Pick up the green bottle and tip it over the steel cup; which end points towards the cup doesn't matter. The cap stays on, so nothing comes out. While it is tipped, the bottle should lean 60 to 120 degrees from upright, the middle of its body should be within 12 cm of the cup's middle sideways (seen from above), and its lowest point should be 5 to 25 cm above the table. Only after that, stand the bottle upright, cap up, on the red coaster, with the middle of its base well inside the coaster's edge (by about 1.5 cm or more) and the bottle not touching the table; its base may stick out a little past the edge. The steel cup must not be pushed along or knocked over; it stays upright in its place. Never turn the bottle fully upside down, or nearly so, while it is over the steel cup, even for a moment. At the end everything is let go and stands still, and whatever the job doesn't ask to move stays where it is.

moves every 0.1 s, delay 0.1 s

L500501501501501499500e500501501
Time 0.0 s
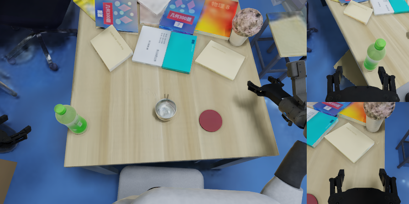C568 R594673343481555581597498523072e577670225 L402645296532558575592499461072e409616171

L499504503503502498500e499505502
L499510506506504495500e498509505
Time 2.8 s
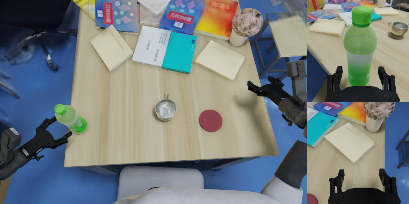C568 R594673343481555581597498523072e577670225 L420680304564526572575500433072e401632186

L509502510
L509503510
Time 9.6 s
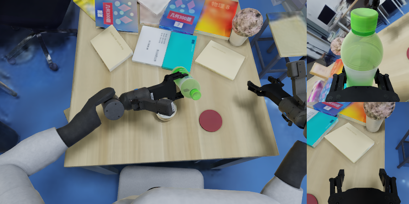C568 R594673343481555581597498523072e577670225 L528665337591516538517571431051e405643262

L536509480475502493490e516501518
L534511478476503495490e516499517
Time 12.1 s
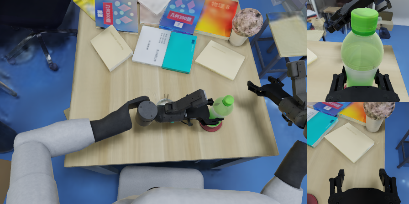C568 R594673343481555581597498523072e577670225 L556677316596526513514500401051e419642277

L500505501
L500505500
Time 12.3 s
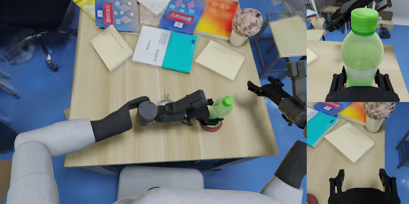C568 R594673343481555581597498523072e577670225 L556677316596526513514500401051e420642276

L500506500
L500506500
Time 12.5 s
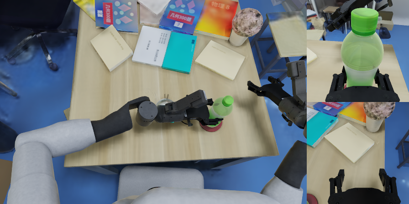C568 R594673343481555581597498523072e577670225 L556678316596526514514500401051e420643276

L500506501
L500506501
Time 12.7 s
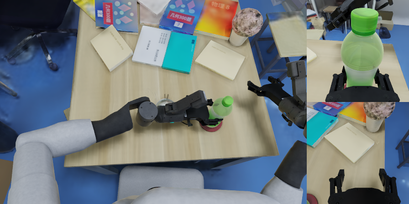C568 R594673343481555581597498523072e577670225 L556679316596526513514500401051e420643276

L500506500
L500505500
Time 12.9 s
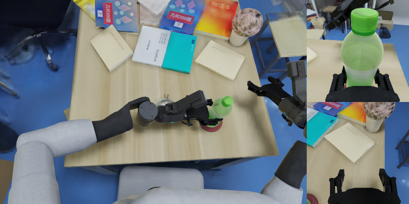C568 R594673343481555581597498523072e577670225 L556680316596526514514500401051e421643276

L500504500500499500522
L500505500500499500522
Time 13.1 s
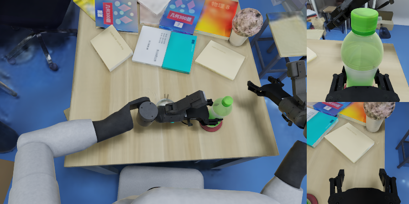C568 R594673343481555581597498523072e577670225 L556680316596525514514500401051e421643276

L500505499499500500519
L499503500
